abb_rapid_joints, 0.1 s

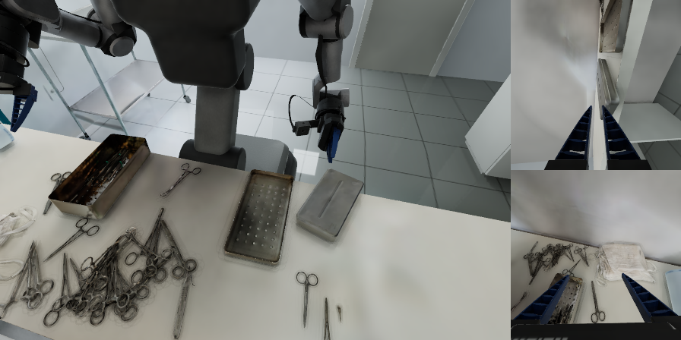R joints 18 -22 -32 -143 124 -71 69, 338 -313 231, 78 21 -59, 28 -96 3, 101. L joints 40 27 -20 -48 -156 87 -15, 46 402 54, 99 6 -9, -9 -9 -99, 18. Camera 620 328 536, -69 -18 -71, -25 97 0
T_ROB_R: MoveAbsJ [18.3,-21.5,-32.4,-143.0,124.0,-71.3,69.4], vmax, fine, tool0;
T_ROB_R: g_MoveTo 101.0;
T_ROB_L: MoveAbsJ [40.0,26.9,-20.0,-47.7,-156.4,86.9,-15.0], vmax, fine, tool0;
T_ROB_L: g_MoveTo 17.9;

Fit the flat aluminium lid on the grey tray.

T_ROB_L: MoveAbsJ [40.3,26.0,-20.4,-43.3,-156.8,91.2,-15.9], vmax, fine, tool0;
T_ROB_L: g_MoveTo 17.6;
